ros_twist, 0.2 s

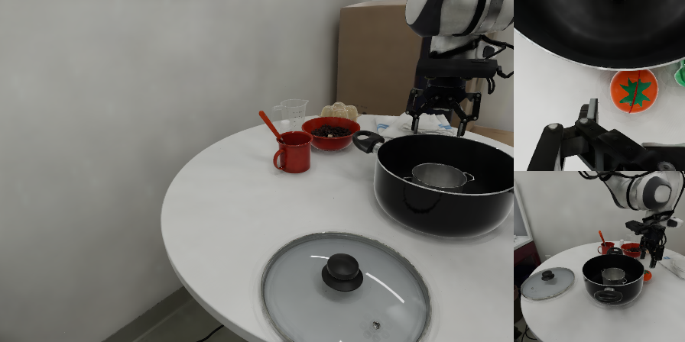R 642 -256 87, -9 10 -99, 79 62 -1, 81. Camera 141 382 418, 82 -31 -49, -39 -92 -7

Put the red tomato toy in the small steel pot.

twist: {linear: {x: 0.002, y: 0.000, z: -0.028}, angular: {x: 0.01, y: 0.01, z: 0.03}}
gripper: {position: 0.080}
